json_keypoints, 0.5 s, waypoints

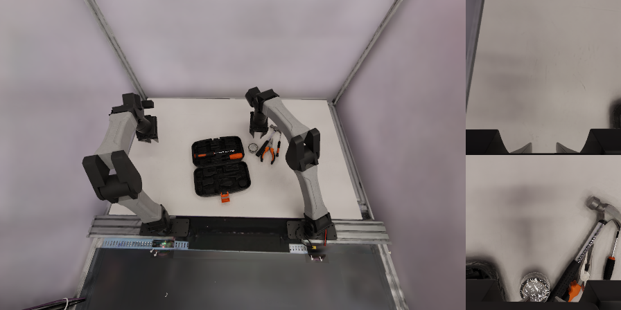R 414 -91 82, 21 -3 -98, -7 -100 1, 31. L 348 386 128, 39 6 -92, 14 -99 0, 30. Camera -123 14 843, 49 1 -87, 2 -100 0
{"right": {"points": [389.6, -87.7, 199.0, 416.3, -65.7, 81.3, 412.6, -116.4, 81.9]}, "left": {"points": [301.6, 378.9, 238.8, 351.9, 360.6, 128.5, 344.8, 410.4, 128.5]}}

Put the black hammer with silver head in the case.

{"right": {"points": [435.3, -148.3, 199.1, 476.3, -143.8, 83.6, 449.0, -186.4, 83.3]}, "left": {"points": [301.5, 378.8, 238.9, 351.8, 360.7, 128.6, 344.7, 410.3, 128.6]}}
